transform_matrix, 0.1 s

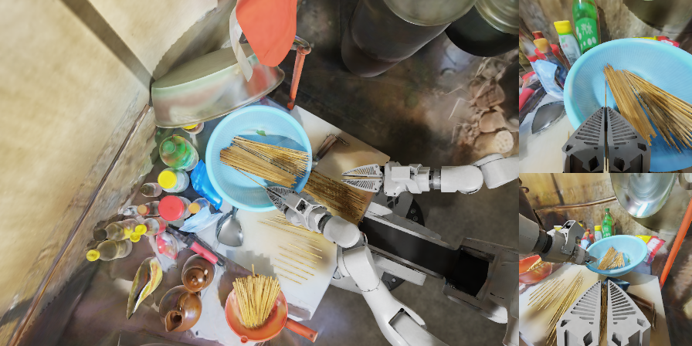R 415 -112 163, 83 32 -46, 31 -95 -9, 12. L 615 19 86, 73 -11 -67, -18 -98 -4, 3. Camera 640 61 1379, 3 -6 -100, -92 -40 0
right matrix: 0.468 0.310 0.827 0.415 0.067 -0.946 0.317 -0.112 0.881 -0.093 -0.463 0.163; gripper: 0.012
left matrix: 0.658 -0.185 0.730 0.615 -0.153 -0.982 -0.111 0.019 0.738 -0.039 -0.674 0.086; gripper: 0.003

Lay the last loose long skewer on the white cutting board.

right matrix: 0.468 0.310 0.828 0.415 0.067 -0.946 0.317 -0.112 0.881 -0.092 -0.464 0.163
left matrix: 0.662 -0.153 0.733 0.611 -0.132 -0.987 -0.087 0.023 0.737 -0.039 -0.674 0.092; gripper: 0.000
